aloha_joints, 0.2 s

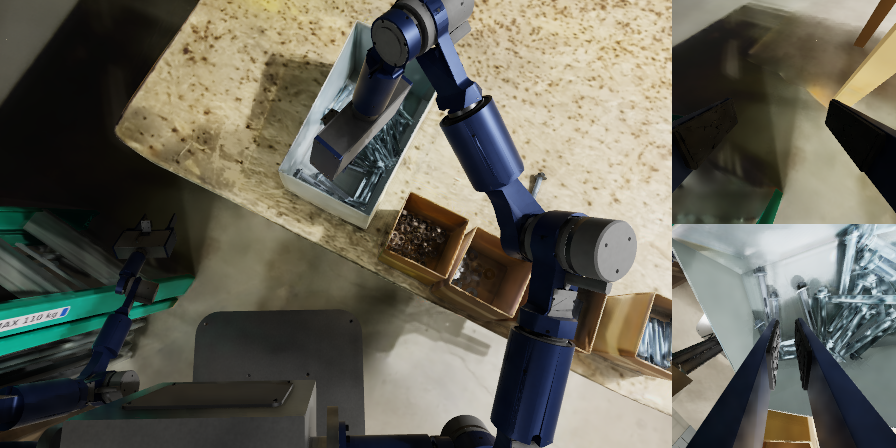R joints 16 78 23 -49 92 115 -7, 516 -196 101, -1 14 -99, 75 -66 -10, 13. L joints -88 -100 85 -56 35 5 -23, 575 393 -522, 76 2 -66, 1 -100 -2, 86. Torso joints 349. Base. Camera 259 -178 735, 22 0 -97, -2 -100 0
[-1.538, -1.741, 1.479, -0.981, 0.603, 0.094, -0.402, 1.00, 0.281, 1.357, 0.395, -0.847, 1.610, 2.004, -0.121, 0.16, 0.349, 0.000, 0.000, 0.000]

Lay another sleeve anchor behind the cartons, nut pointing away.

[-1.538, -1.741, 1.479, -0.981, 0.603, 0.094, -0.402, 1.00, 0.260, 1.371, 0.391, -0.836, 1.611, 2.002, -0.122, 0.16, 0.349, 0.000, 0.000, 0.000]
